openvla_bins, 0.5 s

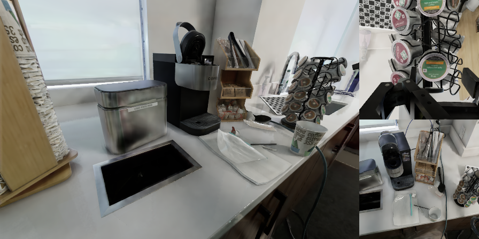R 687 -202 555, -42 10 90, -89 13 -43, 64. Camera 329, 4 -91 -42

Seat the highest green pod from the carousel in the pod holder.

129 128 128 128 127 128 184
